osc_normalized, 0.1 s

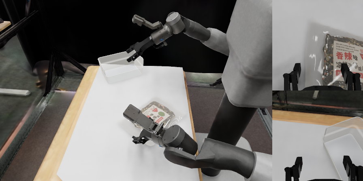R 469 -215 184, 81 14 -58, 17 -99 0, 72. L 381 132 65, 44 -61 -66, -52 -77 37, 72. Camera 350 596 680, 8 -75 -66, -99 -10 0

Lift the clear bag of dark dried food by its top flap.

[0.000, 0.000, 0.000, 0.000, 0.000, 0.000, -1.00, -0.005, -0.005, -0.012, 0.000, 0.000, 0.000, -1.00]
